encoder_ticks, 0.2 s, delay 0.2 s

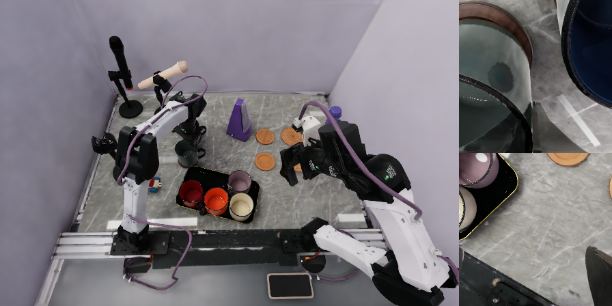R joints 30 54 81 -74 -1 0, 170 -202 303, 60 36 -71, 51 -86 0, 88. L joints -25 125 108 -72 -14 -81, 392 139 75, 11 21 -97, 84 -55 -2, 7. Camera -124 7 858, 51 -3 -86, -2 -100 2
2390,2663,2970,1209,2034,2053,88,1766,3472,3272,1226,1888,1127,7

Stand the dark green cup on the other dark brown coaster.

2390,2663,2970,1209,2034,2053,89,1766,3468,3271,1221,1877,1120,0
